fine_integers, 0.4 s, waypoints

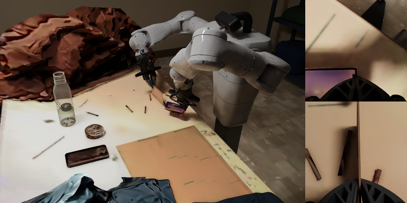R 273 -320 67, -21 44 -87, 97 19 -13, 2. L 179 -81 59, -21 -24 -95, -70 71 -3, 2. Camera 631 957 789, -23 -82 -52, -96 27 0
27316,-31972,6688,-17237,-20301,-2920,190,17933,-8063,5872,10713,-26371,2183,171

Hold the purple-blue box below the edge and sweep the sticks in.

25595,-32729,7101,-16560,-21260,-2109,0,9995,-19168,5367,3682,-28036,1312,0
